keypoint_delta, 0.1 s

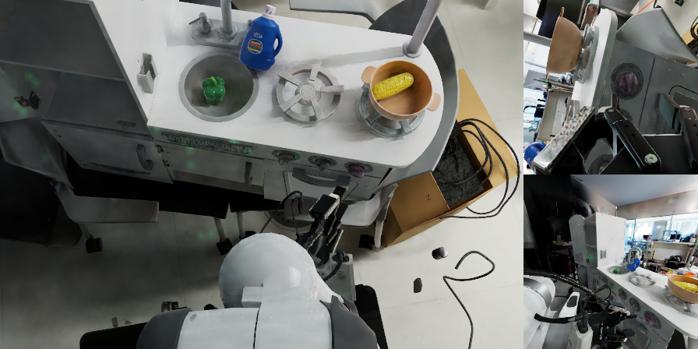R 157 1036 309, 50 23 83, 18 91 -36, 50. Camera 1268, 0 94 33, 100 0 0

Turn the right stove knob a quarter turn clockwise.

R500502501501504499499496502
